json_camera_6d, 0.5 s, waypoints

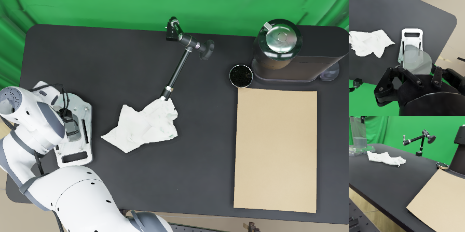R -389 21 1229, 1 17 99, -98 22 -3, 76. Camera 1426, -1 -16 -99
{"arm": {"position": [-0.389, 0.021, 1.229], "rotation": [0.222, 0.961, -0.166, -0.975, 0.220, -0.028], "gripper": 0.076}}

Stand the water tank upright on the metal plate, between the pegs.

{"arm": {"position": [-0.391, 0.018, 1.232], "rotation": [0.222, 0.961, -0.164, -0.975, 0.220, -0.028], "gripper": 0.036}}
